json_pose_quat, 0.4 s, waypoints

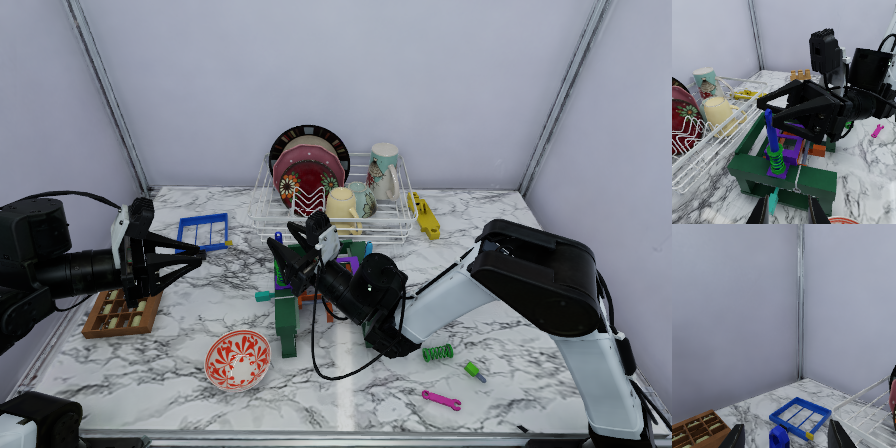R 281 94 227, 58 76 30, 79 -61 -1, 46. L 202 221 259, 43 -88 -19, -90 -42 -7, 24. Camera -186 11 652, 77 -1 -64, 0 -100 2
{"right": {"position": [0.281, 0.094, 0.227], "rotation": [0.361, -0.531, -0.257, -0.722], "gripper": 0.046}, "left": {"position": [0.202, 0.221, 0.259], "rotation": [0.320, 0.639, -0.433, 0.549], "gripper": 0.024}}

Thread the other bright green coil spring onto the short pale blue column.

{"right": {"position": [0.257, 0.026, 0.313], "rotation": [0.269, -0.593, -0.352, -0.673], "gripper": 0.047}, "left": {"position": [0.202, 0.221, 0.258]}}
